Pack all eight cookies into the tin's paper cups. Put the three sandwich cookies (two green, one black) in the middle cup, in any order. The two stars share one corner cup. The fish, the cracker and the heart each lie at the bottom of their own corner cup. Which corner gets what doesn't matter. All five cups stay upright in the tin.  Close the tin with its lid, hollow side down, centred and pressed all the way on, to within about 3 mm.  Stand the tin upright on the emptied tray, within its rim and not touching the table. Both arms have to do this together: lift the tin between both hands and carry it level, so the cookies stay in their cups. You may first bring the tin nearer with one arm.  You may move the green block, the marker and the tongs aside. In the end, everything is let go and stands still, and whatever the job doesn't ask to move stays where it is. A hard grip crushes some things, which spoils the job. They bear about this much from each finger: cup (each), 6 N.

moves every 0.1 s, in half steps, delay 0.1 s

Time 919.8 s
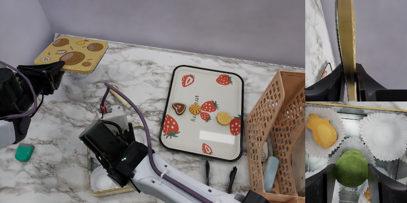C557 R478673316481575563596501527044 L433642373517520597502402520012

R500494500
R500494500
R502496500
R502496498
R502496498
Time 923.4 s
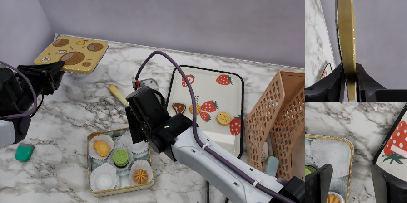C557 R499668333479576561595502530056 L433642373517520597502402520012

R557478537506478501500
R559478541506476501500
R548476535506478501500
R555478540508480500500
R552480543511478502500
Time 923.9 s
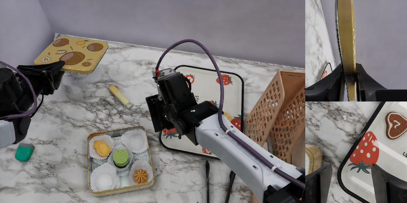C557 R513668342476576560593501536056 L433642373517520597502402520012

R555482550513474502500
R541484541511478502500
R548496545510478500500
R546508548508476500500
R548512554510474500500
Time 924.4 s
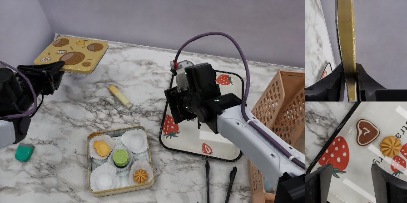C557 R525669349471575559590499544056 L433642373517520597502402520012

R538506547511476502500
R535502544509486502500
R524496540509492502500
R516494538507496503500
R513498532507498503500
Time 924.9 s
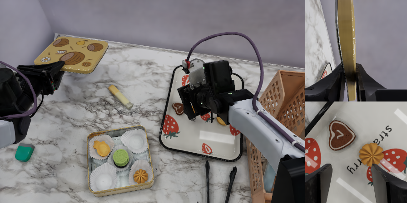C557 R534674356469575558587499549056 L433642373517520597502402520012

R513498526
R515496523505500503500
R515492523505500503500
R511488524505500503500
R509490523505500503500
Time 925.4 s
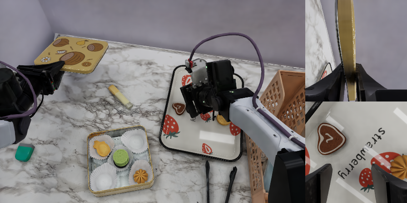C557 R537677359470576558588499548056 L433642373517520597502402520012

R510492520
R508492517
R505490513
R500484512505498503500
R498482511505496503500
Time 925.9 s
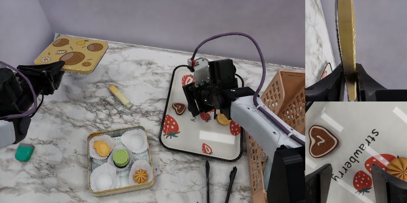C557 R539679361470576558588499547056 L433642373517520597502402520012

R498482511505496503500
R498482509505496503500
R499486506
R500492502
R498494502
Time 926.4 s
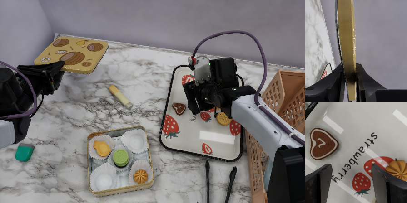C557 R539677362469575559588499548056 L433642373517520597502402520012

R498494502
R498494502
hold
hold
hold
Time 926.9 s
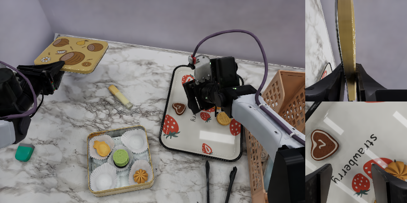C557 R539677362468574559587499549056 L433642373517520597502402520012

hold
R528500507500518500500
R556500515500532502500
R554500514500532502500
R565500517500540502500
R560502516500540502500
R558502515500540502500
R541502510500532502500
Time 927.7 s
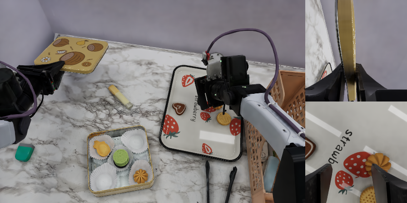C557 R548676365477574563594500534056 L433642373517520597502402520012

R537502509500530502500
R537502511500528502500
R537502511500526500500
R535502511500526500500
R531502512500524500500
